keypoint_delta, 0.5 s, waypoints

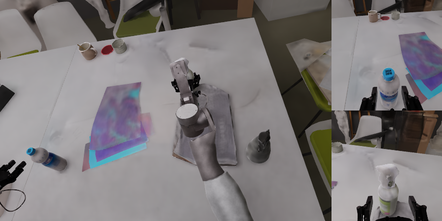R -72 635 534, -8 35 93, 99 -4 10, 70. L -726 625 232, 15 41 90, 99 0 -16, 45. Camera 853, -20 83 52, 97 23 0

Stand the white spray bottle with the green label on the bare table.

R495516546494501498502502501 L500500500505500499496500501
